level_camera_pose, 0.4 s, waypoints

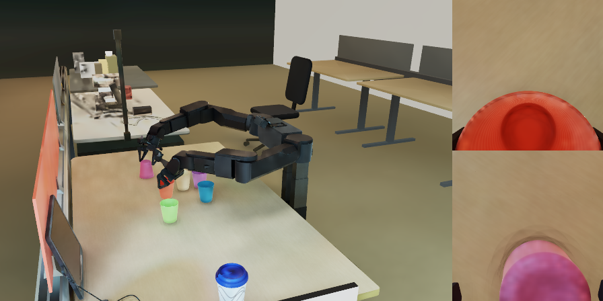R -415 792 2005, -29 85 -45, -81 3 58, 89. L -277 779 1706, -48 81 33, 47 -8 88, 76. Base. Camera 878, 0 34 94, 100 0 0
R396698751471585455419503558089 L431695676452581533547492588076 B500500500

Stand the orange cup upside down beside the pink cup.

R402684746474571435415516551090 L432678677441562552553481583071
